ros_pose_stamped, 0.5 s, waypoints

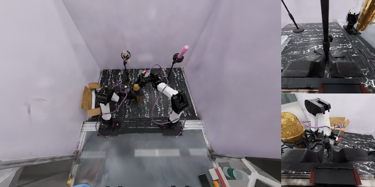R 277 51 293, -29 96 -2, 96 29 -4, 25. L 276 50 97, -9 -100 1, -100 9 0, 13. Camera -197 -22 977, 50 2 -87, 1 -100 -2
right_pose: {position: {x: 0.2768, y: 0.0505, z: 0.2934}, orientation: {x: -0.437, y: -0.565, z: -0.405, w: 0.570}}
right_gripper: {position: 0.0247}
left_pose: {position: {x: 0.2765, y: 0.0503, z: 0.0969}, orientation: {x: 0.476, y: -0.520, z: 0.480, w: 0.522}}
left_gripper: {position: 0.0134}

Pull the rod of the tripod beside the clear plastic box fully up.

right_pose: {position: {x: 0.2735, y: 0.0275, z: 0.2614}, orientation: {x: -0.436, y: -0.563, z: -0.401, w: 0.576}}
right_gripper: {position: 0.0366}
left_pose: {position: {x: 0.2634, y: 0.0534, z: 0.0792}, orientation: {x: 0.510, y: -0.502, z: 0.434, w: 0.547}}
left_gripper: {position: 0.0000}
